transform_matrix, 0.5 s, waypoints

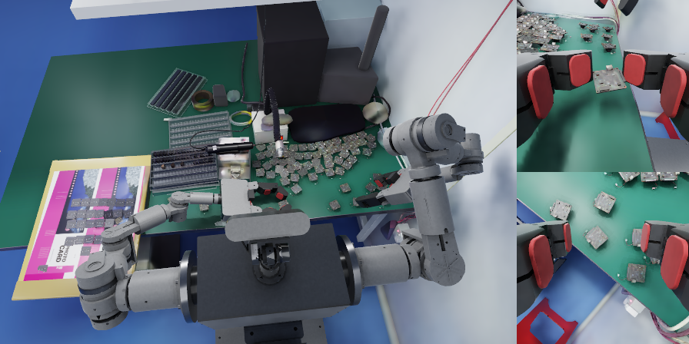R 368 -462 110, 33 27 -90, 63 -78 -1, 106. L 384 -127 63, -2 -96 -27, -100 0 9, 14. Camera -160 24 1284, 50 -3 -87, -10 -99 -2
right matrix: 0.704 0.630 0.328 0.368 0.567 -0.777 0.274 -0.462 0.427 -0.007 -0.904 0.110; gripper: 0.106
left matrix: 0.084 -0.996 -0.022 0.384 -0.272 -0.002 -0.962 -0.127 0.958 0.087 -0.272 0.063; gripper: 0.014

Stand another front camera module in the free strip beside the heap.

right matrix: 0.705 0.629 0.328 0.368 0.567 -0.777 0.273 -0.462 0.427 -0.007 -0.904 0.110
left matrix: -0.062 -0.998 -0.017 0.367 -0.359 0.038 -0.933 -0.292 0.931 -0.051 -0.361 0.067; gripper: 0.004
